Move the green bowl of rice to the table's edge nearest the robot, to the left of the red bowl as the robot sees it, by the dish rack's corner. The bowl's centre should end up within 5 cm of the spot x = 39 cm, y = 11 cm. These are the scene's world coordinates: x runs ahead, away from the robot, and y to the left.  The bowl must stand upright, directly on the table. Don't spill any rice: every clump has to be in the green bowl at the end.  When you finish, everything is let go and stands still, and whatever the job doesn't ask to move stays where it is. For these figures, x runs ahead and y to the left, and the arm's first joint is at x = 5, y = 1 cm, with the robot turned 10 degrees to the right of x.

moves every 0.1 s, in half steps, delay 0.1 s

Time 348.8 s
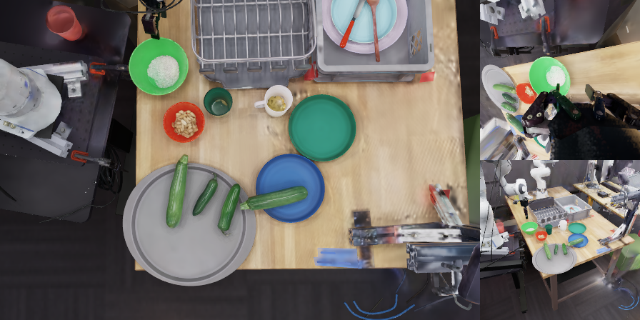C584 R447767362494595469518532593075e390620328

R509416487494494501513
R505444488495494503500
R504464489495494503500
R503476492495494503500
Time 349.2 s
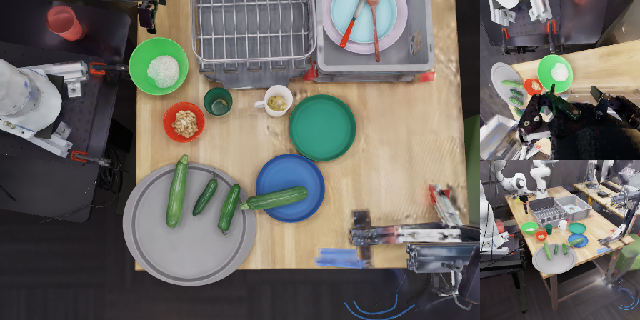C584 R448759361495595468518532593088e381617327

R503478492496494502500
R503478492496494502500
R504478494496494502500
R505482497
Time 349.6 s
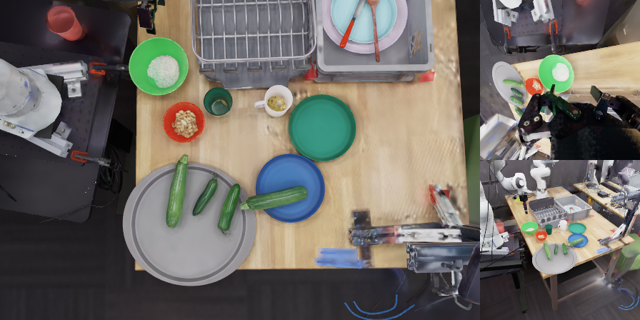C584 R448758360494594467516533593088e380617327

R504488500
R505494502
hold
hold
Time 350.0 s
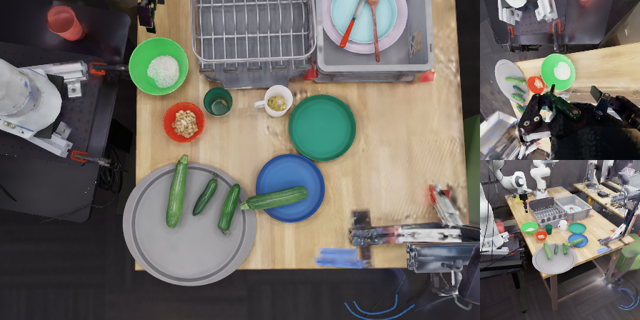C584 R448756360495594466515534593088e379617326

R501504502
R499504503
R499504503
R499504503
R499504503
R499504503
R499504503
R501504502
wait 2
